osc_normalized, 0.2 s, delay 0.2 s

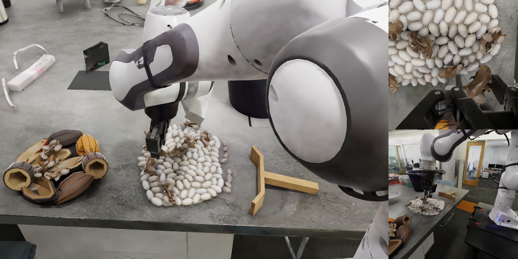R 485 278 139, 1 10 -99, -98 20 1, 44. Camera -124 199 717, 76 -1 -65, 0 -100 1

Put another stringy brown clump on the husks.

[0.102, 0.335, 0.000, -0.031, -0.016, 0.166, -0.01]
